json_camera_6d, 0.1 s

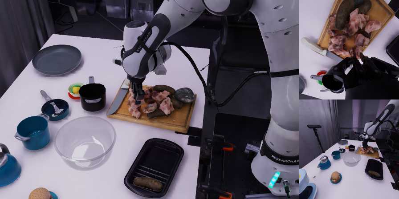R -51 1 1330, -1 75 66, 32 63 -71, 22. Camera 970, 0 -75 -66
{"arm": {"position": [-0.051, 0.001, 1.330], "rotation": [0.949, -0.202, 0.243, 0.316, 0.629, -0.710], "gripper": 0.022}}

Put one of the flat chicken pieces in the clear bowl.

{"arm": {"position": [-0.064, -0.030, 1.263], "rotation": [0.950, -0.208, 0.234, 0.313, 0.627, -0.713], "gripper": 0.000}}
